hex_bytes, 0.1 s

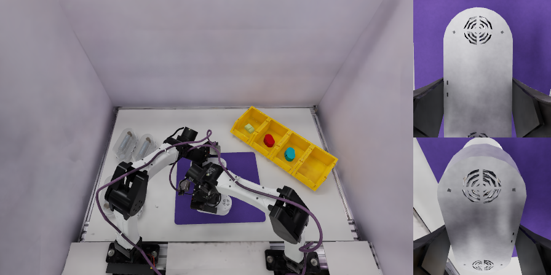R 12 900 278, -16 99 1, 16 1 99, 70. L 1 900 438, 75 66 -2, 1 -3 -100, 70. Camera 989, -1 84 55, 100 1 0

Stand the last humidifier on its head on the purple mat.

7EF802805800800800AFD7FE8038107D8806801B21
